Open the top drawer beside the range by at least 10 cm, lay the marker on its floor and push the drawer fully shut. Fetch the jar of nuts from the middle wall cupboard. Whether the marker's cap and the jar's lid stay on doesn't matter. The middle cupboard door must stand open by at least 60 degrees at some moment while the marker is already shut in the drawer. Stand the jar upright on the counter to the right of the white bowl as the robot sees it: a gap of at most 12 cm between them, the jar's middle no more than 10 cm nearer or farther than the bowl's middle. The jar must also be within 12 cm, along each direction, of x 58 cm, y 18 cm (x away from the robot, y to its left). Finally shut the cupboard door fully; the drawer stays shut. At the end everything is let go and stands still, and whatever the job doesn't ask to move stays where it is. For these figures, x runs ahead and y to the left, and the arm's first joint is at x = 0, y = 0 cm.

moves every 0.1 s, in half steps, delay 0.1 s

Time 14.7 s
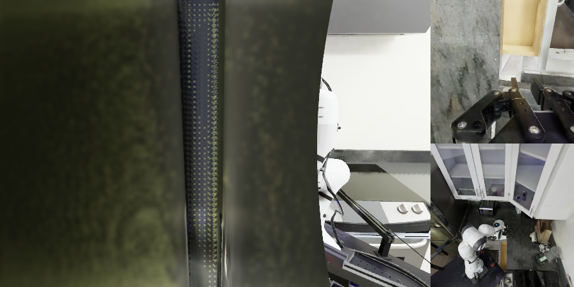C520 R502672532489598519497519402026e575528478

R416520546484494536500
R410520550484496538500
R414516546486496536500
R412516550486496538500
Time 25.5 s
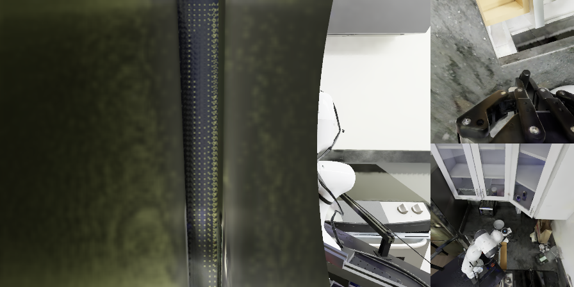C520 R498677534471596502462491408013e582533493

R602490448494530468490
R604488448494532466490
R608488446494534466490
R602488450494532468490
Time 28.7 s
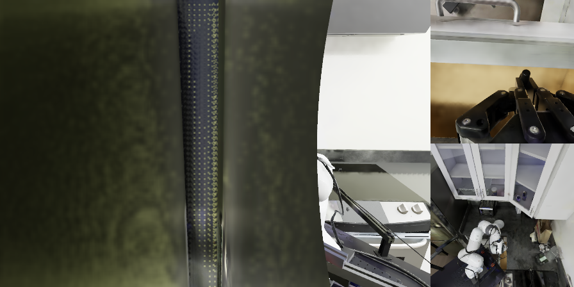C520 R535723534501598517400501500013e531564489

R502552516502508502490e488552528
R500550516500506502490
R502548516
R506546516
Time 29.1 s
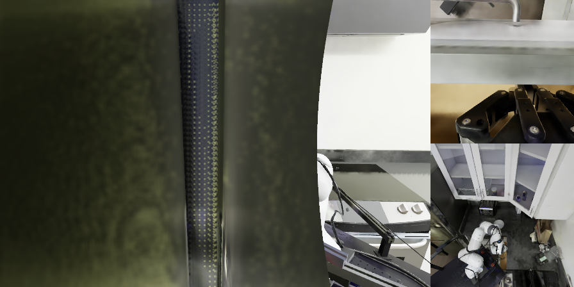C520 R535730535501599517400500503013e528571492

R508546514
R508536512
R508526510
R506516508502502500515
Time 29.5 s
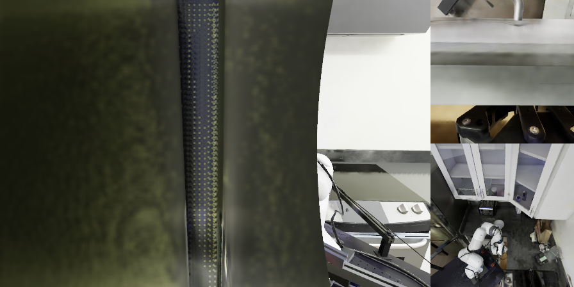C520 R535735535501599517400500503013e527575494

R506508508502502500515
R506504508502502502515
R506502508502502502507
R506500506
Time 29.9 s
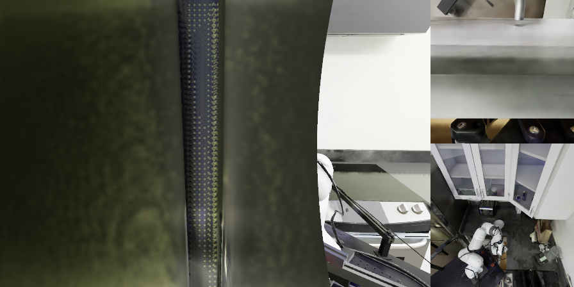C520 R535736536501598518400500504028e527577494

R506500504
hold
hold
hold
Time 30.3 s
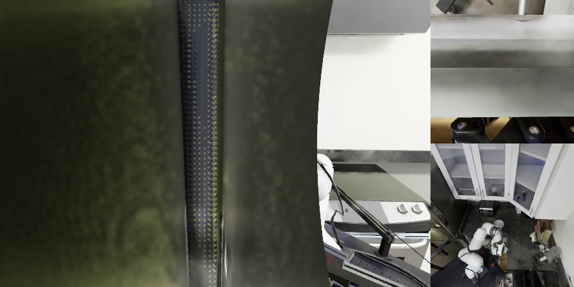C520 R536736537500598518400499504028e527577495

R500498496
hold
R500480494
R500462492
R502434486e530422488
R502408482498500498500e544392480
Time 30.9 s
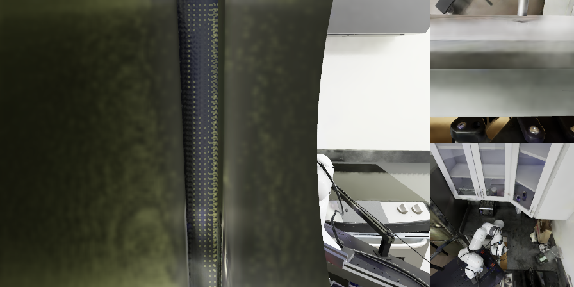C520 R535734537499598518400499504028e529573494

R498384474
R498368468494502496500
R494354462492500496500
R490342454492500494500
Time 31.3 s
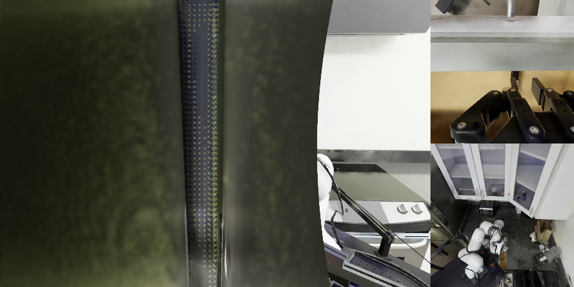C520 R532719534499598517400498504028e537558490

R488342450492500496500
R488346450492500496500
R496386456492500496500
R504424468494500496500
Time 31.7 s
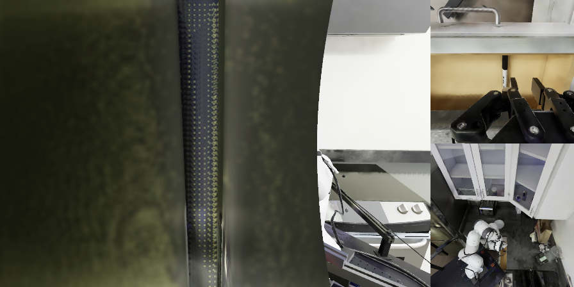C520 R528702529499599515400498504028e549542485

R514458480
R516480488
R514490490
R512490494
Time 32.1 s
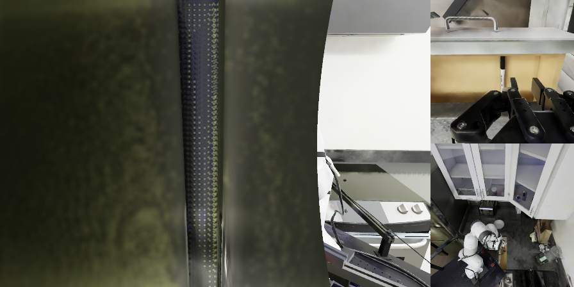C520 R529699528499599514400498504028e555536482

R508488498
R504488500
R500490498
R500496498
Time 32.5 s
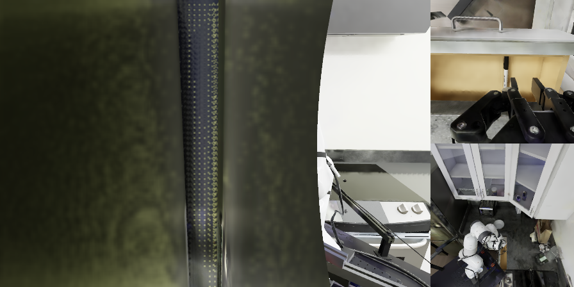C520 R530698528501599513400500503028e557536482

hold
hold
R500504500
hold
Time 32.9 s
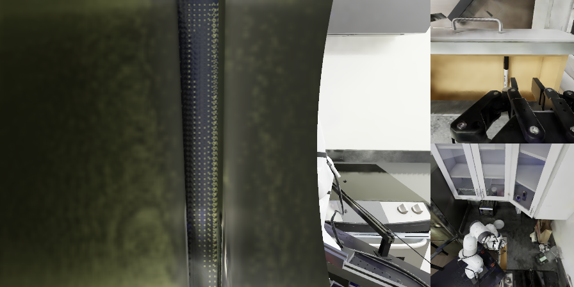C520 R530697527501599513400500504028e558535482

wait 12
R496500502
R496500502
R496500502
R492504484500498496493
R488508466498500490493
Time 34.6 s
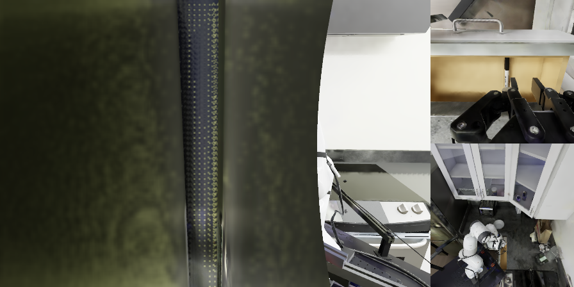C520 R530698527501599513400500504026e557535481

R486516440496500480480
R486520422496502472485
R484520420496502472488
R484540432498504474492
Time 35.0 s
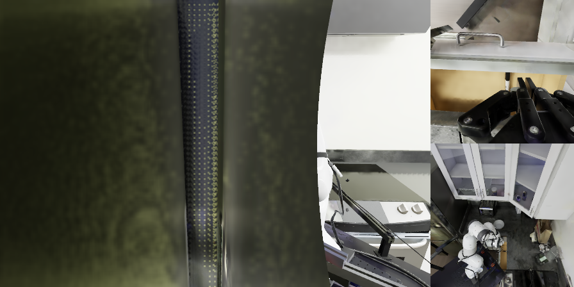C520 R528700517511599511401511503006e552536477

R490562448500504476494
R498560470502504480495
R504570494504504482500
R504574514508504486500
